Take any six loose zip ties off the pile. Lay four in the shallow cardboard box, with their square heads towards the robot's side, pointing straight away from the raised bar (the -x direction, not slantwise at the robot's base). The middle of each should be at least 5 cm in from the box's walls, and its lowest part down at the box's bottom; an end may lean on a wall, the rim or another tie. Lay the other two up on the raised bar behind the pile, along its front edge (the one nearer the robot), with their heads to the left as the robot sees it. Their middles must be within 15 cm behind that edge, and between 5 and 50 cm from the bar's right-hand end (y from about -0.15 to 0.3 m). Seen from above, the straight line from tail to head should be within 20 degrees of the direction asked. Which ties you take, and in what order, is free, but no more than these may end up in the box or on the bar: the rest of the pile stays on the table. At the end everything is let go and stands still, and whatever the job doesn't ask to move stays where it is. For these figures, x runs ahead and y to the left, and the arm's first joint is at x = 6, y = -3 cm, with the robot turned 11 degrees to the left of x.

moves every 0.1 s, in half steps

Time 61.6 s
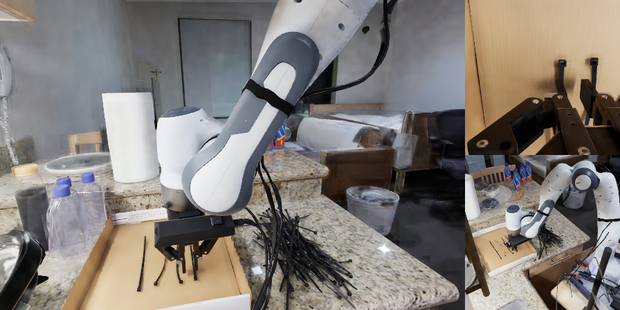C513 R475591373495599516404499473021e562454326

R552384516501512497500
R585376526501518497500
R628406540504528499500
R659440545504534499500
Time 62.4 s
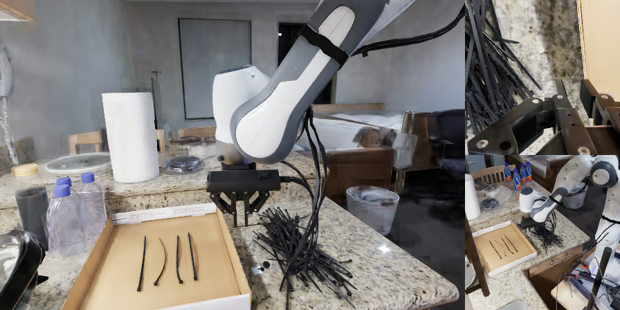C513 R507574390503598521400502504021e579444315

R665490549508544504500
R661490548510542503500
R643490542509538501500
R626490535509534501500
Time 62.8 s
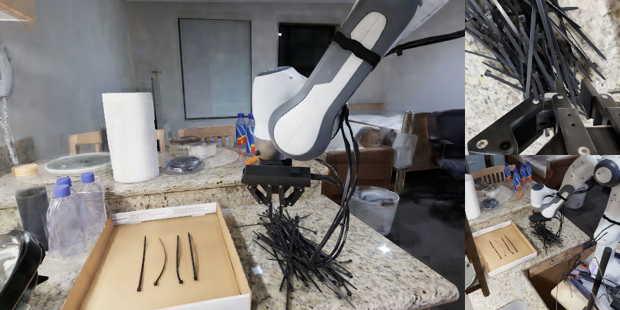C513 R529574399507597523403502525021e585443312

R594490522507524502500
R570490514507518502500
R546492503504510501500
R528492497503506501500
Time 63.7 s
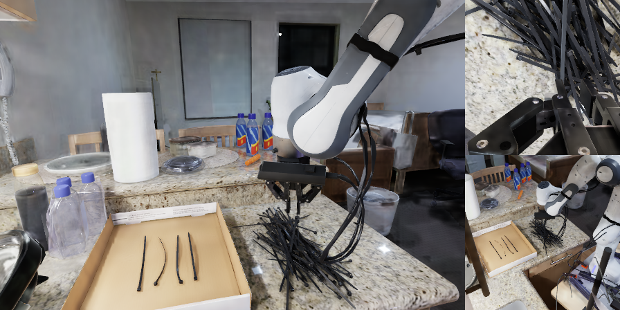C513 R539573402510597524406501534021e588442310

R509494495
R505496496
hold
hold
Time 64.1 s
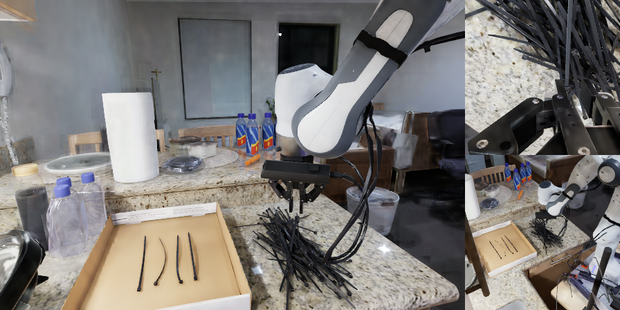C513 R540573401509596525406500534021e589442309

R498502501
R497504503
R497504503
R497504503
R498504501
R498504501
R498504501
R498504501
R497504503
R497502503
hold
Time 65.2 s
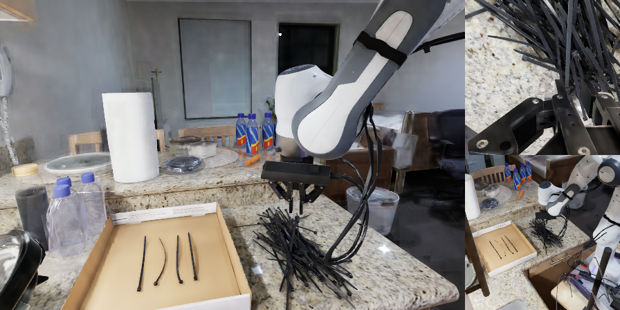C513 R540573401509596525406500534021e588442309

hold
R499498503
R499498503
R500512506
R501526510
R502538512
R503542514
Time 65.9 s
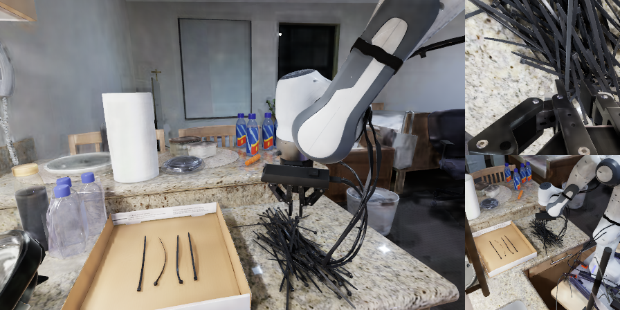C513 R540576402508597524406500534021e587442311

R503538514
R503530514
R501518510
R503514509
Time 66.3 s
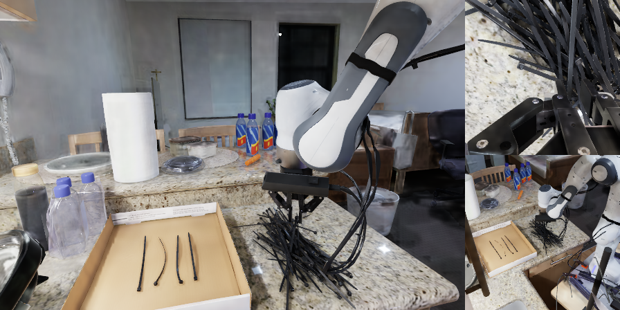C513 R540581403508597523406500533021e585443316

R503514508
R503516508
R503516508
R503516508
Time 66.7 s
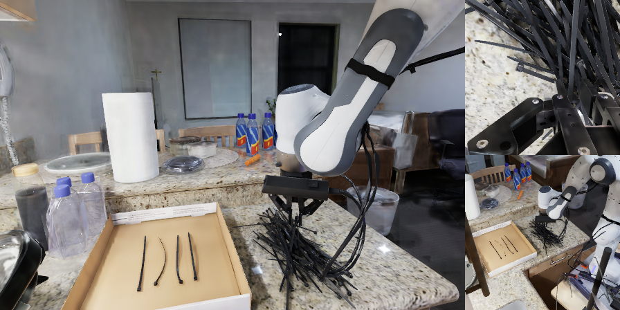C513 R540583404508597523406500533021e585444318

R503510508
R502506506
R501502504
hold
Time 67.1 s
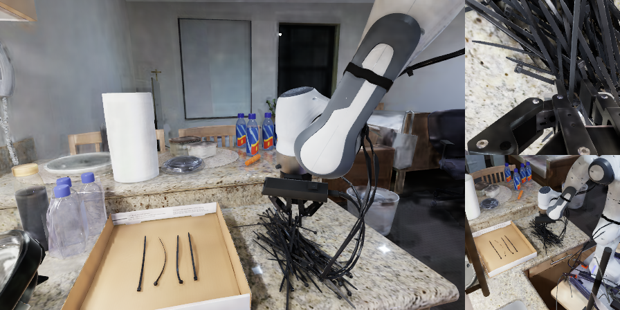C513 R540584404508597523406500533021e584444319

hold
hold
hold
hold
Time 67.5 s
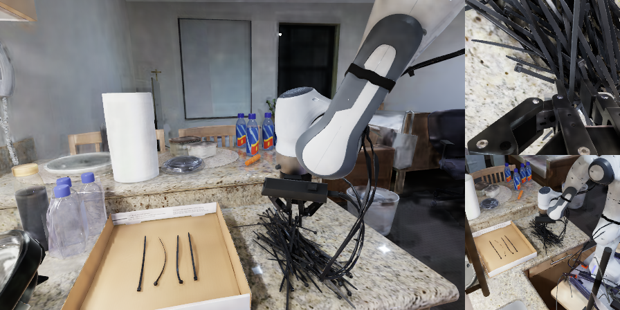C513 R540584405509597524406500534021e584444319

hold
hold
hold
R500500500500498500480
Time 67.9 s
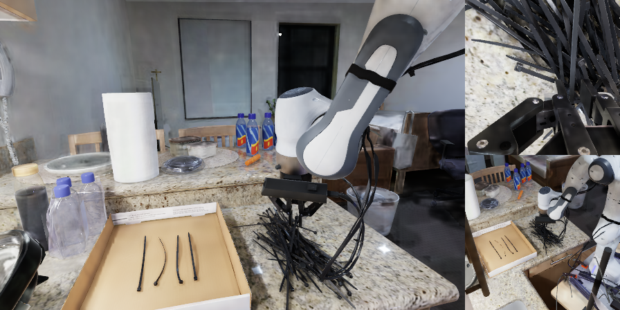C513 R541584405509596525406500534021e584444319

R500500500500498500480
R499500498500498500483
R499500498500498500493
hold
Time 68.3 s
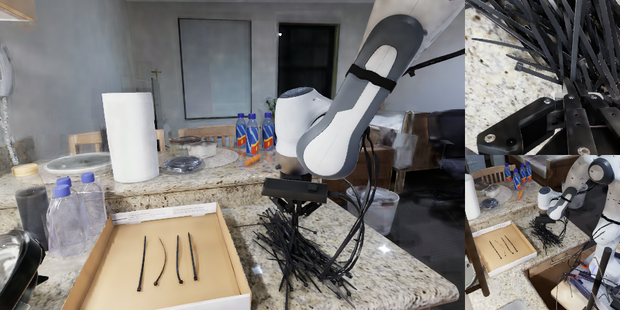C513 R541584405509596525406500534004e584444319

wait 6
R505496509502500499497
R509492520504500499497
R518484545508500497497
R524474564511502496497
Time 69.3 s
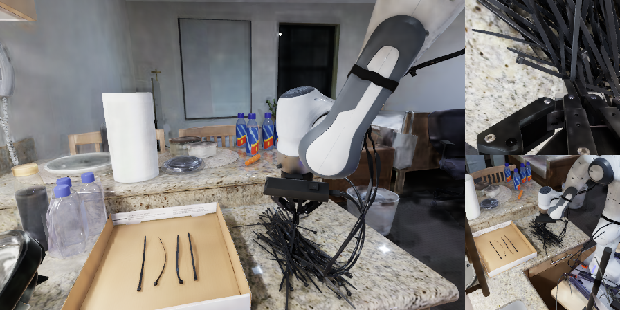C513 R542583407509596527405500533004e585444319

R529468583513504495497
R529466590515504495497
R522476571511506496497
R518468564509506497497
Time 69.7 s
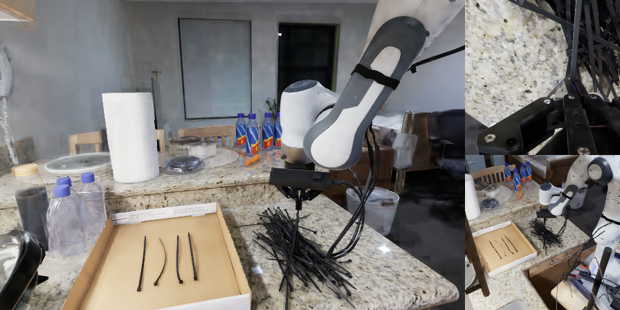C513 R546578418511594533405500532004e586444320

R517456562509506497497
R514438548508506497497
R514426533505504496497
R512440517502504495497
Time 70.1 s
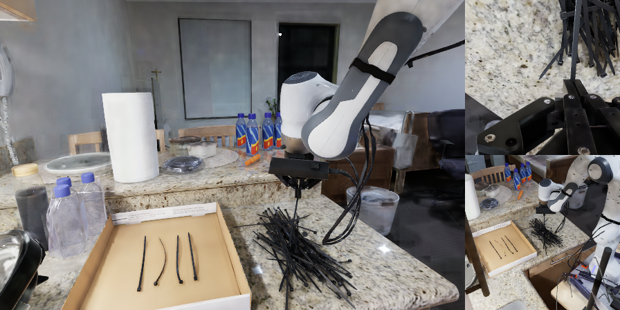C513 R547571425512592537406499533004e586444320

R510456503
R507474496
R504486492
R504490492
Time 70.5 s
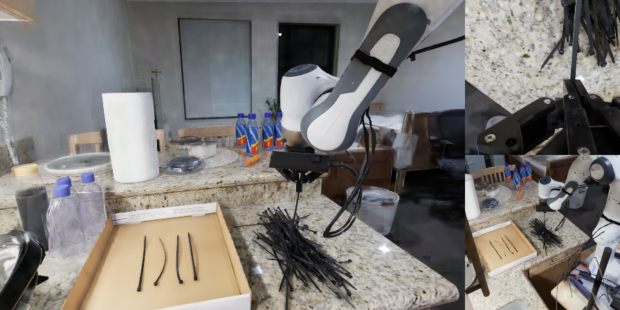C513 R548568425513592538406499534004e587444318

R502490493
R501492496
R500494500
hold
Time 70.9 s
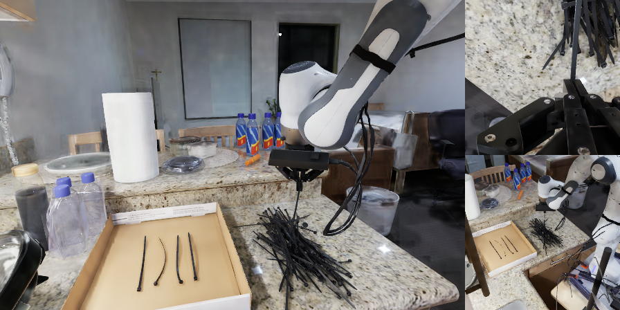C513 R548567425514592537406500535004e587443317

hold
hold
hold
hold
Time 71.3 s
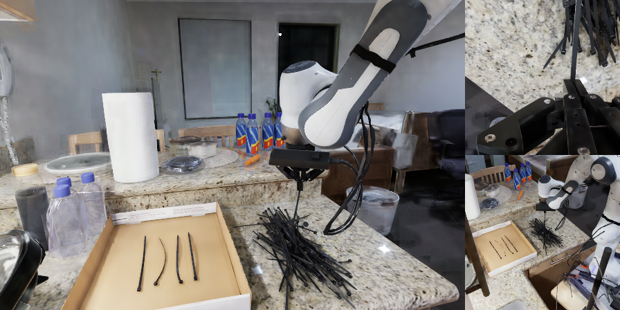C513 R548567425514592537406500535004e587443317

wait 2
R494496513498486501497
R488488525496472501497
R479478543494454502497
R473470558493442504497
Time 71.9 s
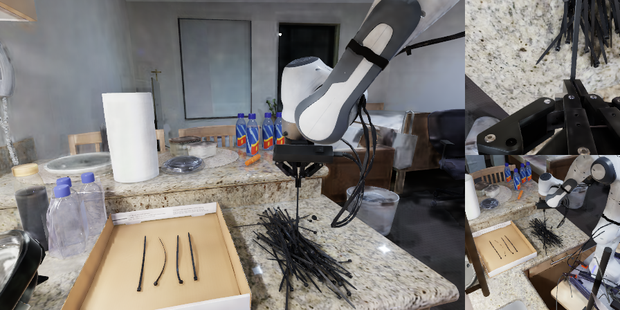C513 R546564427508593535402501521004e587443317

R470468567492432503497
R477476561494442502497
R474478566494438500497
R478488554496452499497
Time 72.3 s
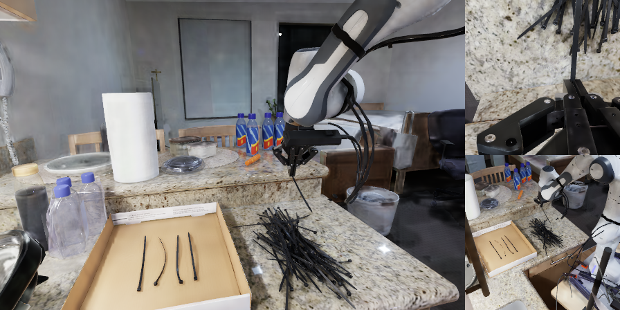C513 R543558435496595532401500490004e587444319

R473488562493440498497
R478494552495452498497
R470488567492434496497
R467492581489420493497
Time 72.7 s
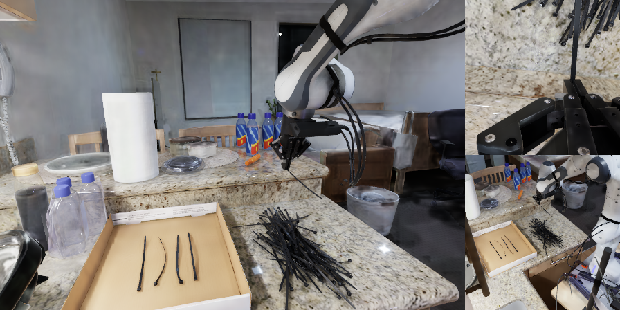C513 R539556442488596527408500460004e586446325

R459494597487404492497
R457502610488396489497
R456512619490394489497
R453518622491392486497
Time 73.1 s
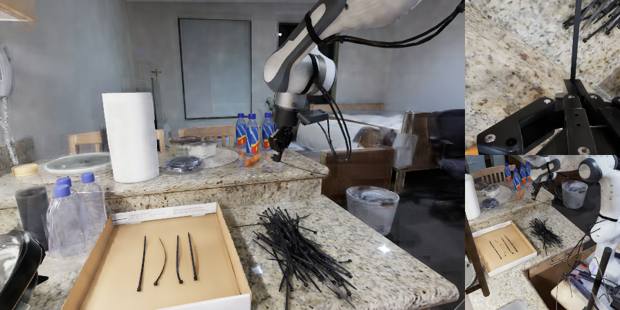C513 R534553453483598513441500419004e583452338

R452520624491392486497
R456522623495396485497
R462524623499400484497
R470536616500412483497
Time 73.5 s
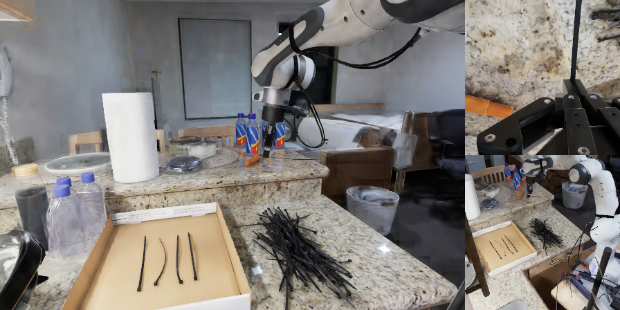C513 R527553466485599500492499400004e580466355

R474548608503420484497
R482566589504444488497
R488580570505464490497
R494574549505482490497
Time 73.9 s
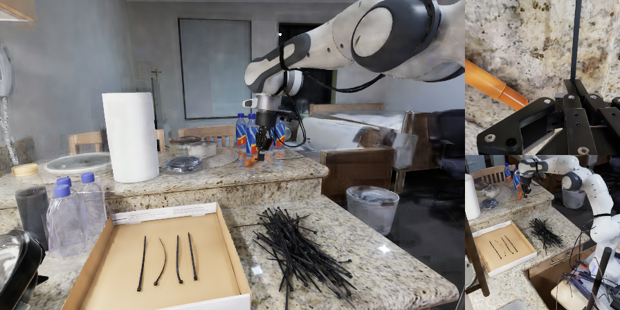C513 R524560475487599496521499402004e577481366

R498562532505492490497
R500538523505496490497
R500522519506498492497
R502514518506500492519
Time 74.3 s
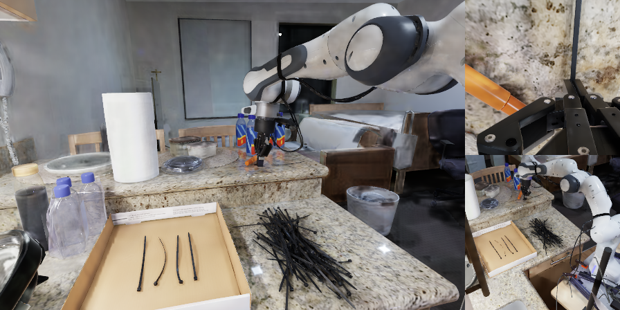C513 R523564477488599496524499403005e576486368

R503512516506500492519
R505514513504500492516
R504518511503500490507
R501516510504500492500
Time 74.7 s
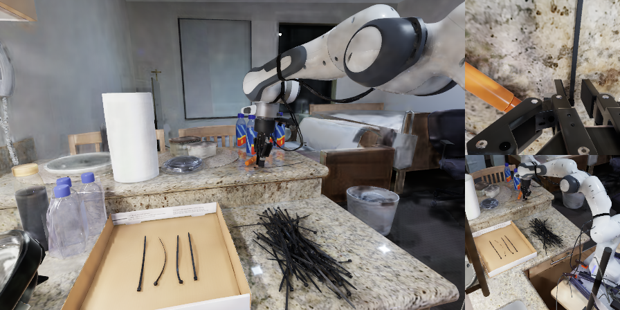C513 R524565478489599497525500403022e575486368

R501512508502502495500
R500506506
R502500506
R503498503
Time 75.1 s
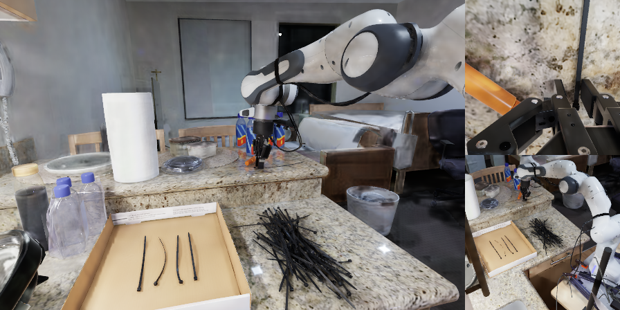C513 R523566479491600497525500403022e575488369

R503498501
hold
hold
hold
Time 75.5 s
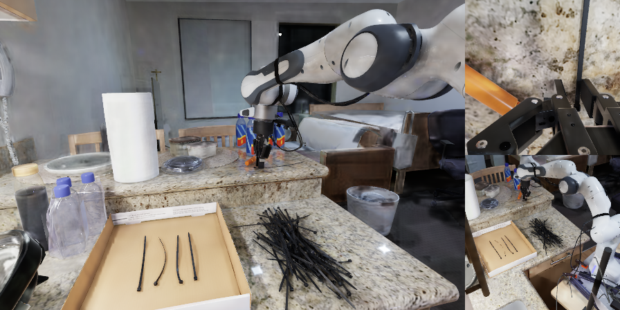C513 R524566479491600498524500403022e574488369

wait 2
R501482496500502500500
R502464493500504500500
R509456471499526498500
R516452448500548494500
R526464415497572492500
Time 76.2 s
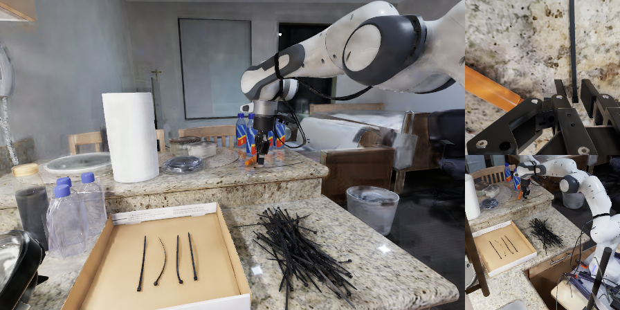C513 R524562478493600500509501400022e574484366

R532478390497588491500
R538490371495598491500
R544498358496604493500
R547506353494608494500
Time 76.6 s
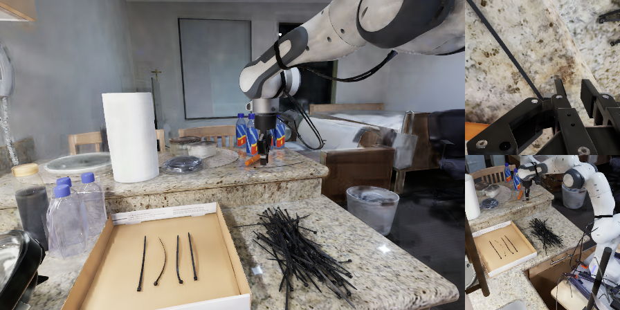C513 R527560466499600501461501408022e575470356

R546512351494610494500
R544524352492610496500
R543536354493608498500
R540550357491608499500
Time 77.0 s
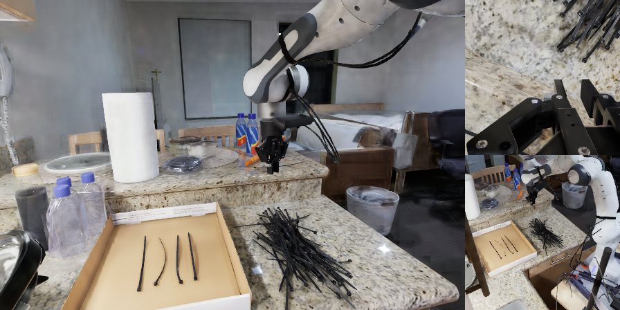C513 R533564448504600498418502442022e575459346

R539560362492606501500
R533560374492596503500
R529554386494584502500
R523540407495564504500
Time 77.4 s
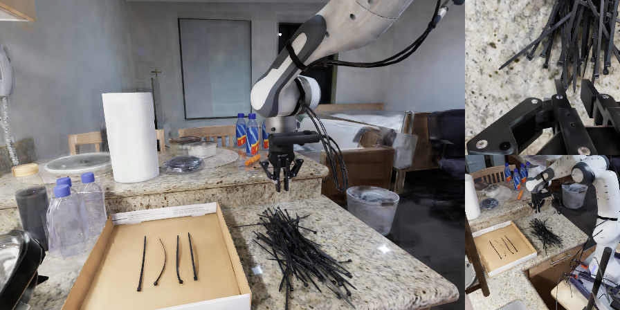C513 R537573434503600493401502486022e577455340

R516526425495548504500
R509510446498530505500
R506500462499518504500
R501496472499510504500
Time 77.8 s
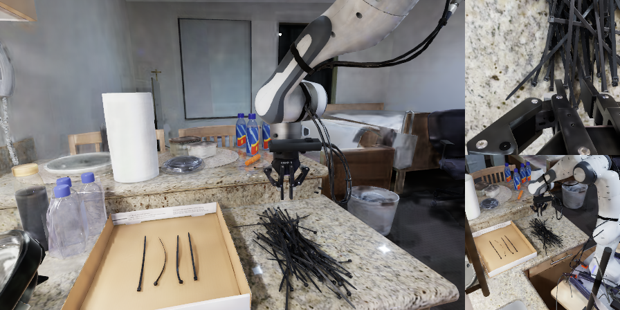C513 R539576429502600491400502501022e577453337

R500494475499506504500
R499496477
R499496477
R500496481
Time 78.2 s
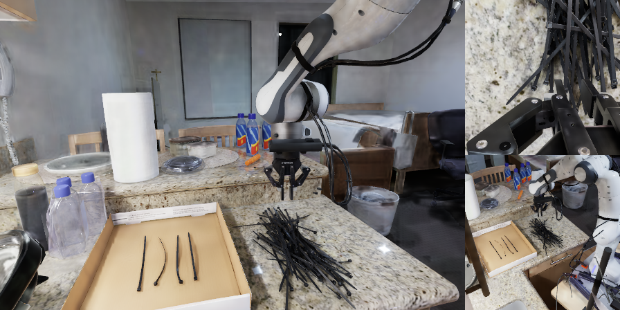C513 R539576427501600491400501503022e578453336

R500496487
R500498494
hold
hold
